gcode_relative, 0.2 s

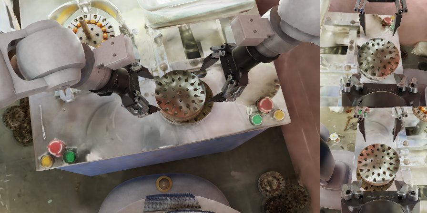R 341 -102 131, -10 43 -89, 99 13 -5, 76. L 330 13 128, 2 -51 -86, -99 -14 6, 76. Camera 126 13 836, 24 -1 -97, -6 -100 0

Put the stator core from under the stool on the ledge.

T1 G91 G1 X-1.8 Y0.9 Z-16.9 A-0.6 B0.4 C0.0 S75.4
T2 G91 G1 X-0.4 Y0.4 Z-16.3 A0.3 B0.0 C-0.1 S75.7
